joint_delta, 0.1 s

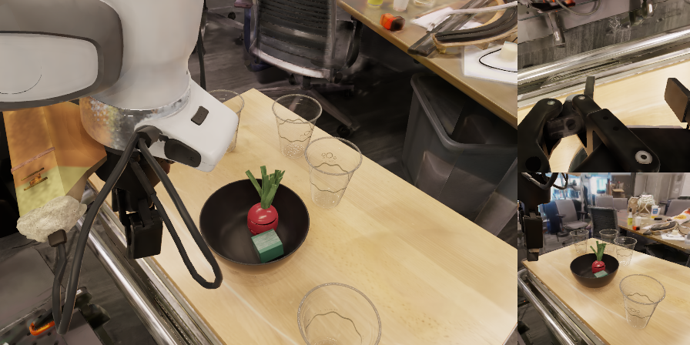R joints -5 -37 -8 -152 5 104 2, 290 -28 169, -17 20 -97, 26 95 15, 66. Camera 211 -345 542, 48 53 -70, 74 -67 0

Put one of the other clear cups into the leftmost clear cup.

R482588445569438552397476
